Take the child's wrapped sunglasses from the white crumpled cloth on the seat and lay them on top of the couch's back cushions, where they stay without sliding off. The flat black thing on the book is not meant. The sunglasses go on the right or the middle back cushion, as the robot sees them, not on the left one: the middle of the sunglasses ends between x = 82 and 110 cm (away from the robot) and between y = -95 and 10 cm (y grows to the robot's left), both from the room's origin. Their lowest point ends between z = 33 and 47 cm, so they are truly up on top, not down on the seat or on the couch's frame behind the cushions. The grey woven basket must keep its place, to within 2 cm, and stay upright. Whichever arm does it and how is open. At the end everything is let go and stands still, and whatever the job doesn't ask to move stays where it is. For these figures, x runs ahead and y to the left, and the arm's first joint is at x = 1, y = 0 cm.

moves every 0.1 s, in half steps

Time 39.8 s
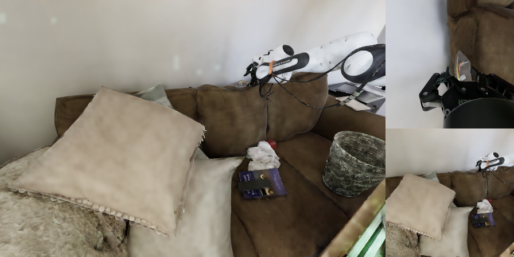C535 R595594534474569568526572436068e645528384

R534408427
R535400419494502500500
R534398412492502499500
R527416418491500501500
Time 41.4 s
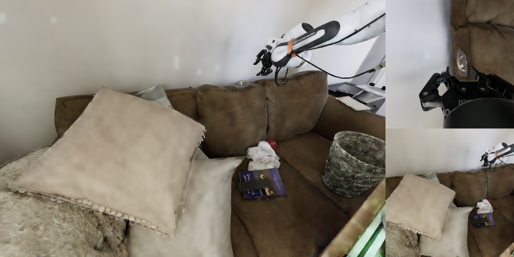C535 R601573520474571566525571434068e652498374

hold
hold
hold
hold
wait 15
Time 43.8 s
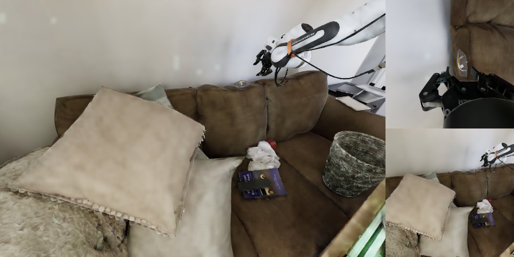C535 R601573520474571566525571434068e652499374

done
